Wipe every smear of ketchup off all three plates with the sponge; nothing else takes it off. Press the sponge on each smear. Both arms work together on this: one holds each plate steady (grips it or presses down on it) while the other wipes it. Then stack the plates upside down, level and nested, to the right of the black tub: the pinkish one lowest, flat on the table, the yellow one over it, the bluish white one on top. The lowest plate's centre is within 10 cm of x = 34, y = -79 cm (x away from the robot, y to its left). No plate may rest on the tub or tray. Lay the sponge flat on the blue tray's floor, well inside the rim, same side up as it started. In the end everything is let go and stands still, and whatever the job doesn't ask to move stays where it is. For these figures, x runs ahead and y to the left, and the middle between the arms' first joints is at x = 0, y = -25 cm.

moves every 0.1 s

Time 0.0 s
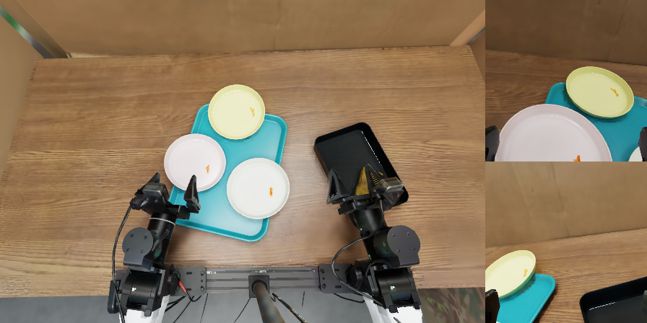C570 R561645299479503598595524519093 L457650297513512598598484488093

R502499498498501500500 L502500499497500499500
R503498497496503500500 L504499497494500497500
R507498496493505500486 L508500496488499495460
R511494495492508500486 L509493495487497492460
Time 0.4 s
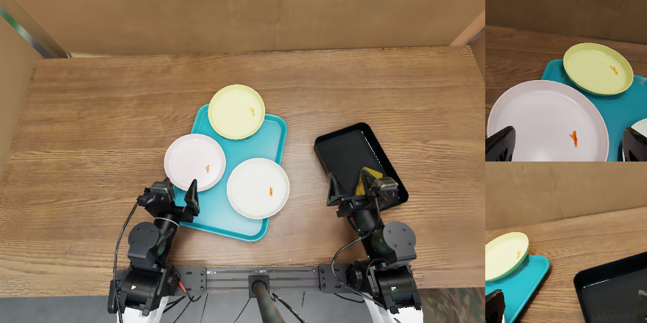C570 R562651298482516597596525514083 L460657295516527595598482488063

R514492495491510500494 L509488495486494490460
R516494495490512500500 L507489496485492488477
R517495495490513500500 L506490497484491487489
R518494496490513500500 L507490498483491487500
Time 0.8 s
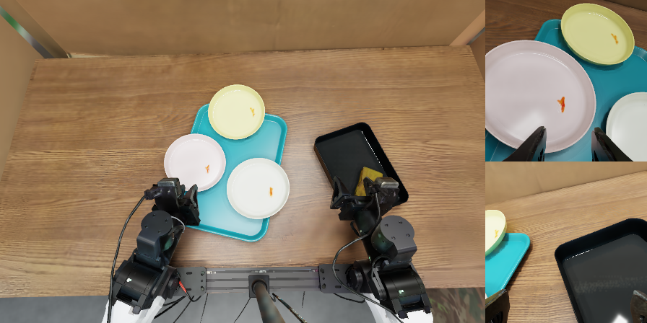C570 R565656296490532594597524502080 L464660292517546587597475495031

R518494496490513500500 L511490498483492486500
R518495496489513500500 L514491498483493485500
R518495497489514500500 L514492499483493485500
R518495498490514500500 L515493499483493485500
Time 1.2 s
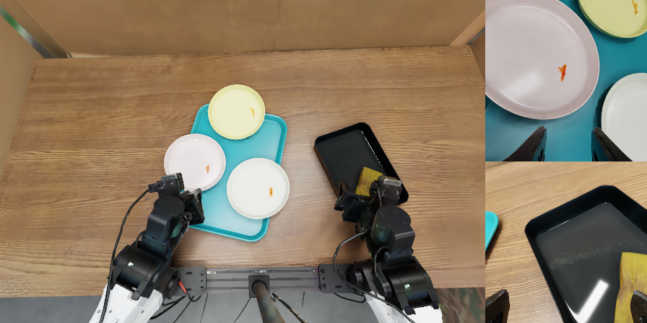C570 R570661293502550586597520486080 L466664290515566573594467510031

R519495498490514499500 L517493499482494484500
R520496498490515499500 L519493499482494484500
R520496499490514499500 L521493499482495484500
R519497499490514499500 L521494499482495484500
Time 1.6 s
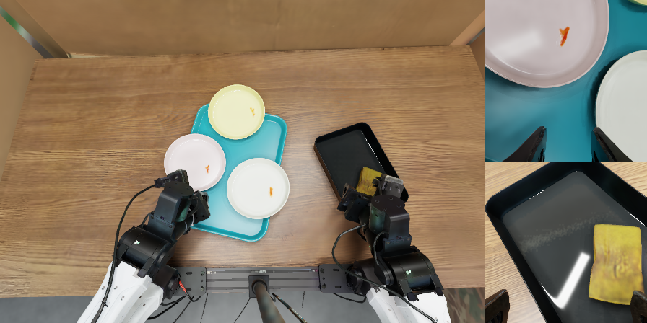C570 R576667290514567572594513470080 L470669287520583552589462526031

R518498499489514499500 L521495500481495484500
R517498500489514499500 L521495500481495484500
R517497502491513499500 L522495500481495484500
R516497504492512499500 L522495500481495484500
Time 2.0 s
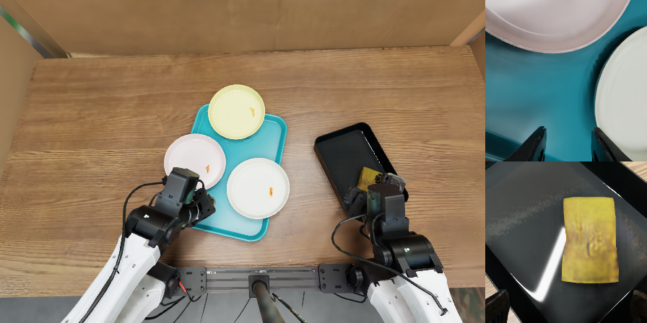C570 R580672288523580556590504457080 L475674284527592530584462540031

R514496509496510499500 L522496502483495485500
R512495513499508499500 L521497503485496486500
R509491514503506499500 L516493505491497489500
R506491512504504499500 L513493506496498492500
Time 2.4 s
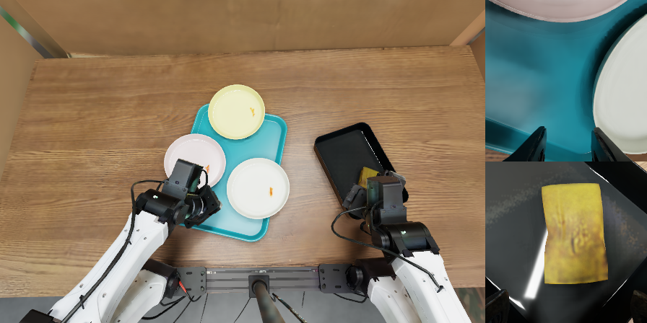C570 R583675288526584548588500452080 L479677282535593513579463549031

R505491510504502499500 L511494507500498494500
R505494508504502499500 L509496507501499495500
R504497507503501499500 L508498505501499496500
R503500505501501499500 L507502502
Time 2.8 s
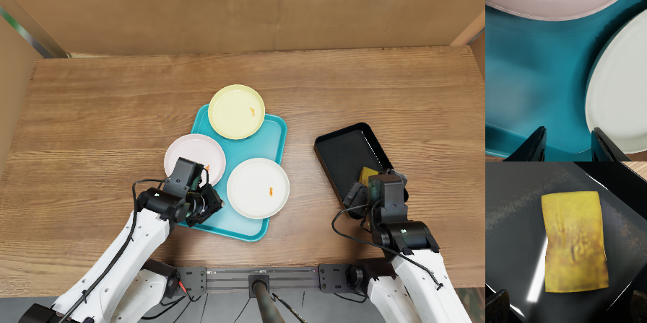C570 R583675289527583549587501450080 L481677283538592514577461550031

R503503502 L506504501499499498500
R503502503 L506504500
R503499506502500499500 L506503502500500498500
R502498506 L505500502
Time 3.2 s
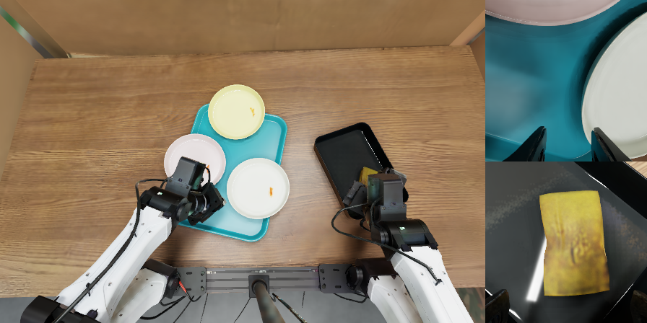C570 R584676290527583548587501450080 L481679284538591514577460550031

R502498504 L504500500
R502498503 L503500499
R502498503 L503499499
R501498503 L504499499
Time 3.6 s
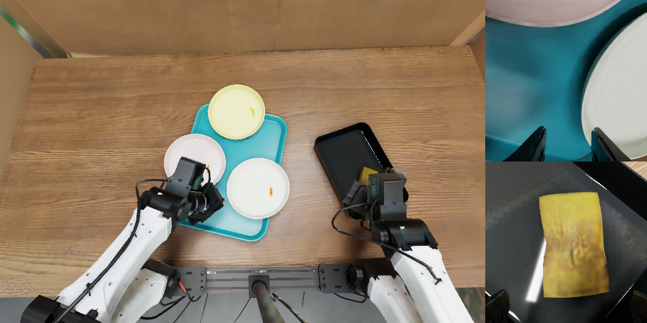C570 R584676290527583548587501450080 L482679284538591515577460550031

R501498503 L504499499
R501498502 L503499500
hold
hold
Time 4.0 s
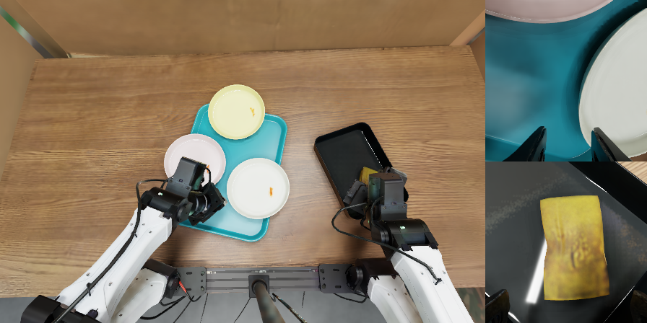C570 R584676291527583549587501450080 L482679284539591514576459550031

hold
hold
R503504504501499500500 L504501499
R507508508501498500500 L508503499500500498500
R510520510498495500500 L510508499500499498500
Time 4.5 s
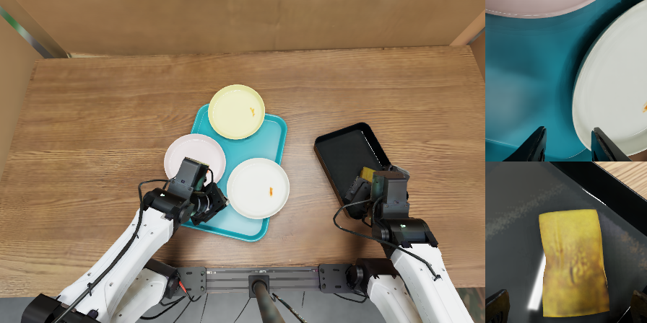C570 R587676294528581552586502450080 L484679284541590516576457549031

R510526510497493500500 L509511499
R507527508496491500500 L508512497498498499500
R502524505496492501500 L506514499
R500519506497493501500 L504515501
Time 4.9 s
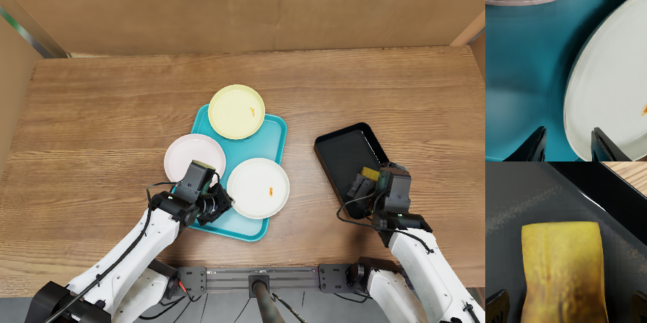C570 R590684298527581552589501453080 L488682285543589517574455549031

R499517504497495501500 L502515501
R498513501497496501500 L500511500
R497509499498497501500 L501509500
R498506500 L502508501
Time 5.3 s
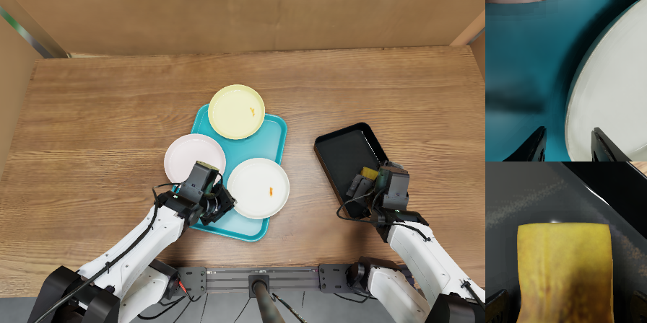C570 R591687299525582551590500456080 L489685285544589516574455550031

R498506500 L502509501
R498506500 L501509501
R497505499 L501509501
R497505497 L502508501
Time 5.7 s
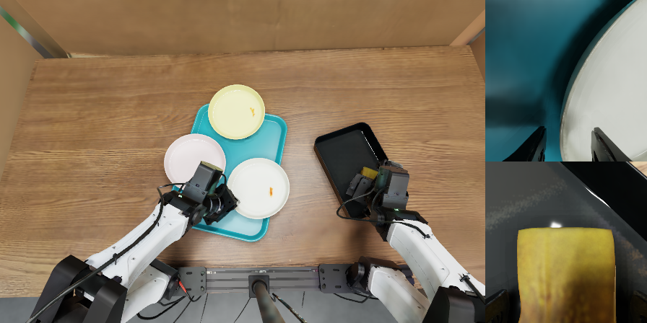C570 R591688300525582552590500457080 L491687285544588515574454550031

R497504497 L500506501
R497504497 L498505501
R497504497 L497504502
R498504497 L496503502
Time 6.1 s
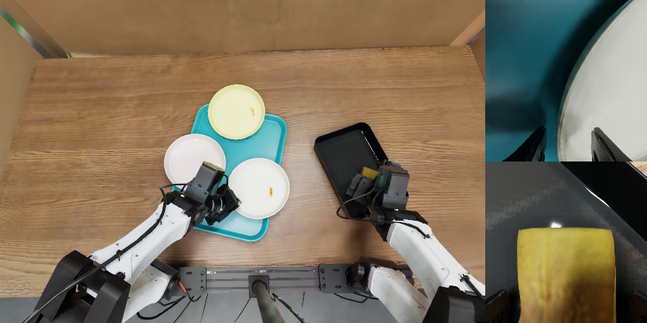C570 R591688300525582552590500457080 L492688285544588515574455550031

R498504497 L496503501
R498504497 L496503501
R499503497 L497503501
R499504497 L497502501
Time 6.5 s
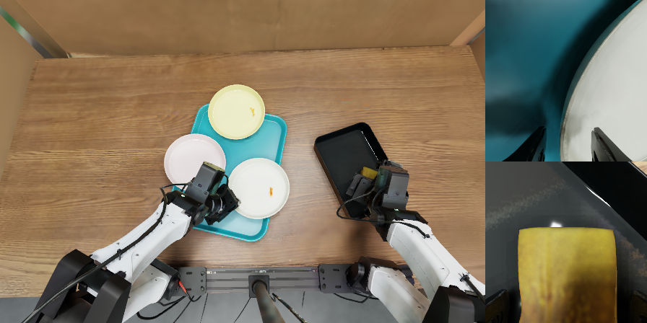C570 R591688300525582552590500457080 L491688286543589515574456550031

R499503497 L498501500
R499503497
R499503497
R499503497
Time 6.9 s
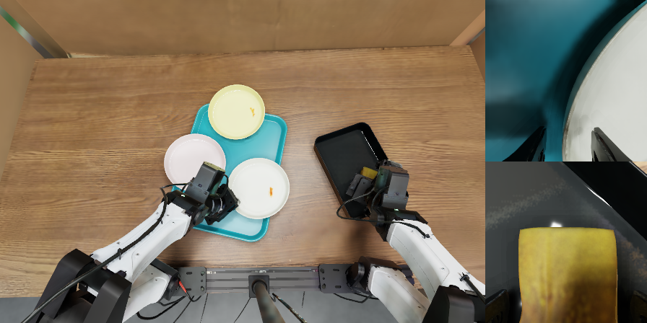C570 R591688300525582552591500458080 L491688286542589515574456551031

R499503497499501501460 L500500500500501500469
R499503497499501501460 L500500500500501500469
R500499500500501501460 L500500500500501500491
R500498501501500500460
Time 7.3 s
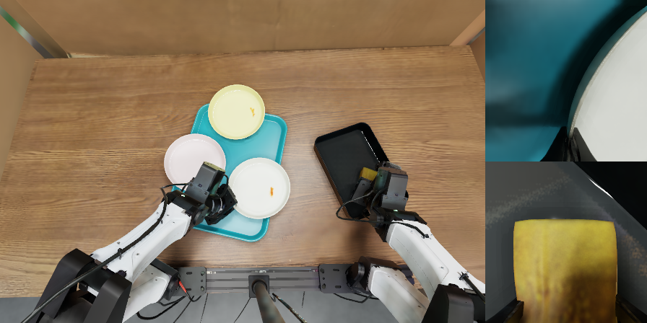C570 R590689299524583551590500457049 L491689286542589515574456551003

R500498502501500500460
R500498502501500500460
R500498502
R500498501
R501483506503500499490
R502469511505500499490
